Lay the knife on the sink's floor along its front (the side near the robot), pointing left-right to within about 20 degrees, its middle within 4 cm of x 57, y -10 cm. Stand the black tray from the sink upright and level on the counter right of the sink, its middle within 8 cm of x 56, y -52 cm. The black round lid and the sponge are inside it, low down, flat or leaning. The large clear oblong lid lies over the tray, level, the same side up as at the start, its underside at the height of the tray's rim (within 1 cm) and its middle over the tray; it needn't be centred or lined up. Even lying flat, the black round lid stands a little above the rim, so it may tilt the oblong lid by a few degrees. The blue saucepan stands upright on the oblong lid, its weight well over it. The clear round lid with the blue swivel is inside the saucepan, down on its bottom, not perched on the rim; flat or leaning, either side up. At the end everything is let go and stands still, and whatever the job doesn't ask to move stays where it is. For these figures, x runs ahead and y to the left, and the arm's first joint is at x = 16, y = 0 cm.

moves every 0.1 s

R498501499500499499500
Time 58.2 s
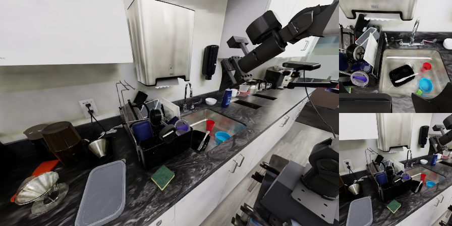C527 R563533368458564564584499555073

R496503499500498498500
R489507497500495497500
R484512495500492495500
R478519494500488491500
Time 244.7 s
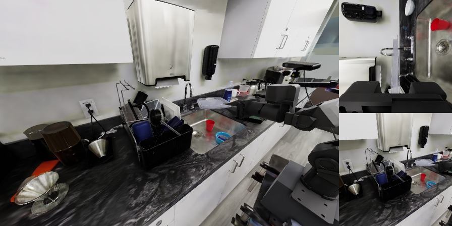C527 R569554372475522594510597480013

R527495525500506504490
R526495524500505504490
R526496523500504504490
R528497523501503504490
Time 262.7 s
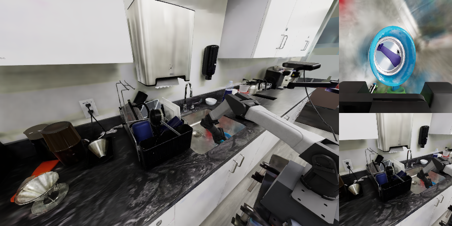C527 R603647399568572511572435476034

R500498500500500500466
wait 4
R499496502
R498493503
R495486507
R493479511
R491474515
R489472520
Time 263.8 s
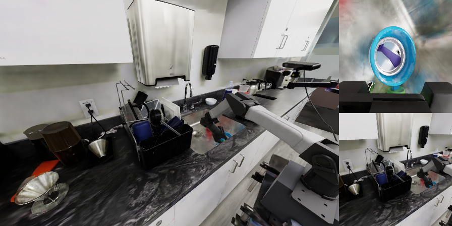C527 R603643399569572507571433479034

R487471522504499501490
R486471524506499501490
R487469523507499502490
R488465522508499502490
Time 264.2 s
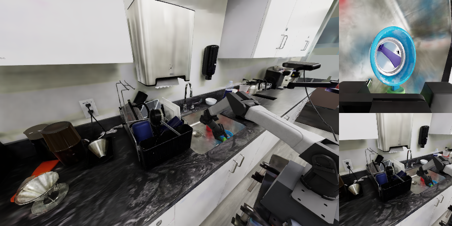C527 R602639400570571505571432481034

R489452521508500502490
R488437523509500502490
R487425525511499503490
R487420525512499504490
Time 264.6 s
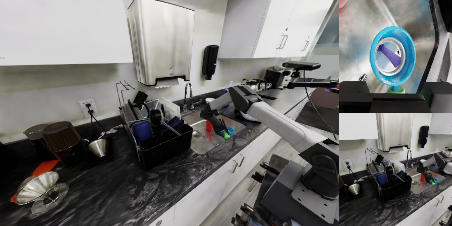C527 R602625401570571505571432482034

R489418520510498504490
R491420516508497503490
R491421513507496504490
R491421512506495504490
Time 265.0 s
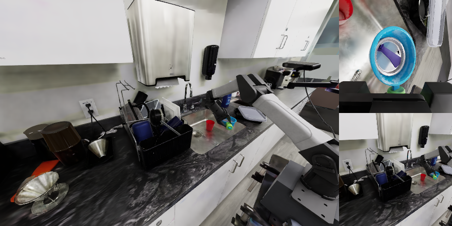C527 R602604402570571506571432483034

R495425515507494505490
R498427519509493506490
R507436521510493506490
R519442520509493505490
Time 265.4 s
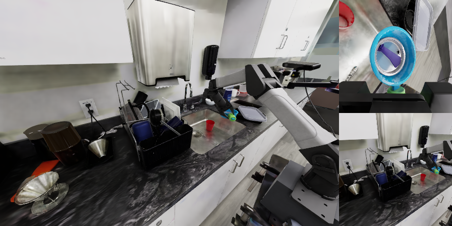C527 R603588405567573512574434487034

R531456519507494504490
R539468515505494502490
R538477511503494501490
R538479510502493501490
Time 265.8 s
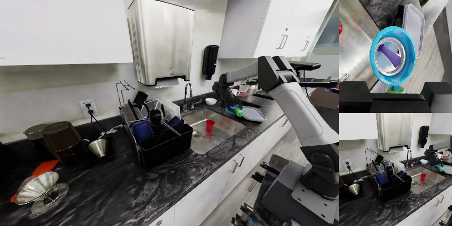C527 R616584408566574516575435488034

R536478512503493501490
R533475513504493501490
R522475511504495501490
R517475510504495500490
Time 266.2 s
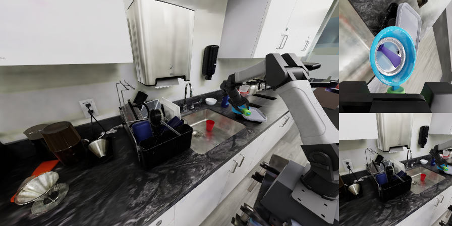C527 R628584410565574517575435492034

R513477512506495501490
R514478512506496501490
R514477510506497501490
R512476510507498501490
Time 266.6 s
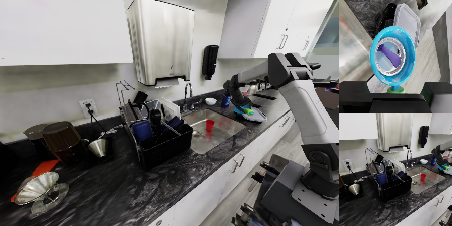C527 R633584411565574518575434495034

R508476510507498501490
R506476511507498501490
R503476510508498502490
R504476510508498502490
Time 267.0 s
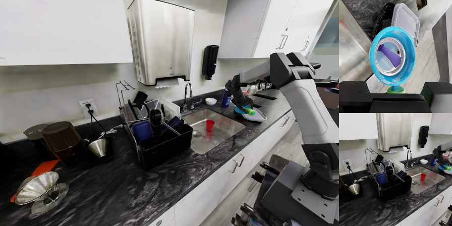C527 R635584411565574518575434497034

R505476510508498501490
R505476511508499501490
R503476510508499501490
R501476510508499501490
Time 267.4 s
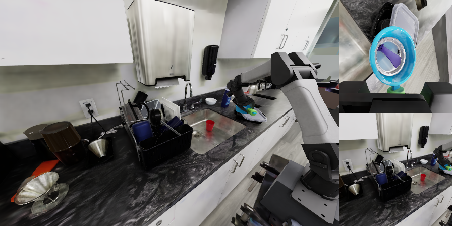C527 R637584412565573519575434497034

R499476510508499502490
R498476509508500502490
R498476509508500502490
R499476509509500502490
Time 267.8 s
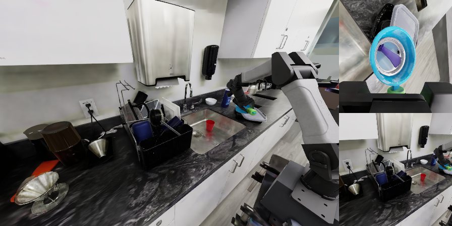C527 R637583412564574520576435497034

R499478509508500501490
R499484507506500501490
R500494504
R500501503
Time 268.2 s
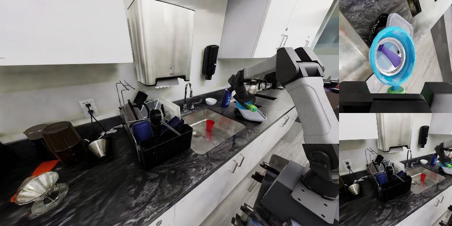C527 R637578413564573524576436494034

R500502503
R500502502
R500501502
R500501502
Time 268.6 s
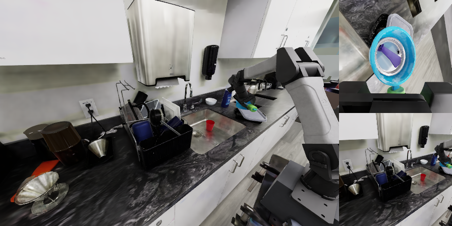C527 R637578414564573525576436493034

hold
R500502501
R500503500
R500503499
R500503499
R500503499
R500503499
R500503499
R500503499
R500503499
R500503499
R503503501
R506504502
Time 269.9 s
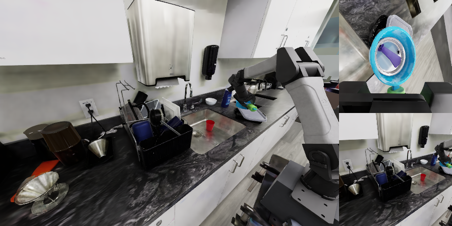C527 R637578414564573525576436492034

R520505507
R532506512
R540508515
R529507510497499500490
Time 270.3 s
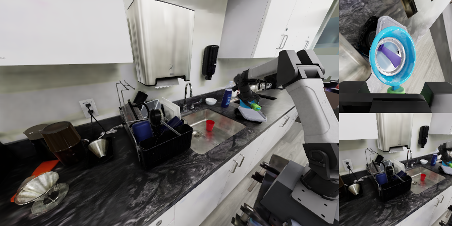C527 R648579418564573525576436489034

R526507511497498500490
R527507515497497500490
R530507516498497501490
R531509512497497500490
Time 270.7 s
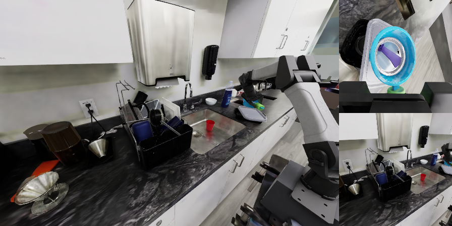C527 R657580423564572525576436489034

R529510509497498500490
R520513509497497500490
R514516509497497501490
R508520507498497501490
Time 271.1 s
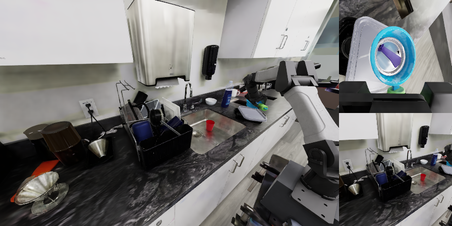C527 R665583425564573524576436490034

R505522505498497501490
R502518502498498500490
R500520498496498501490
R498523496496499501490
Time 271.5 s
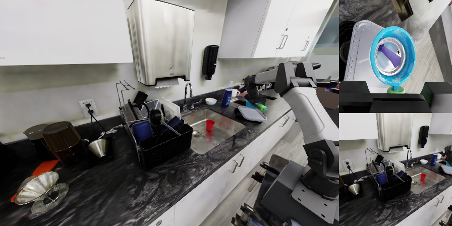C527 R666584428564572527576436489034

R498525494495499501490
R498526493495499501490
R498525492494499501490
R498525492494499501490
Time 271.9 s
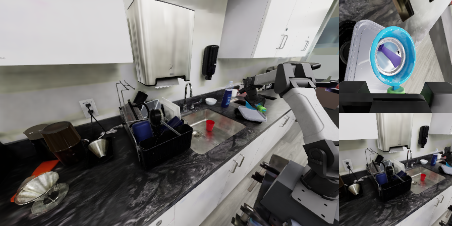C527 R667587428564571528576436489034

R497525492494499501490
R497525492495499501490
R497522492494499501490
R497520492494499501490
